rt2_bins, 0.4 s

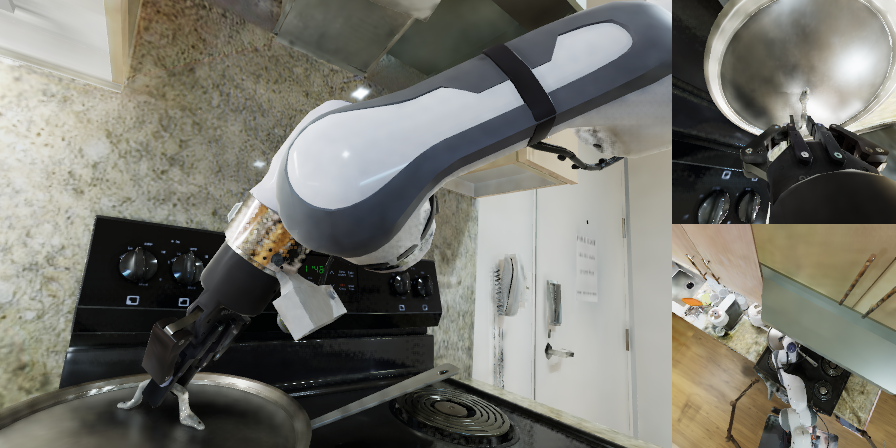R 848 316 159, 45 25 -86, -47 88 1, 27. Camera 483 476 293, 67 -73 15, -74 -66 9

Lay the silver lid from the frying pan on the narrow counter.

0 128 128 128 128 128 128 191
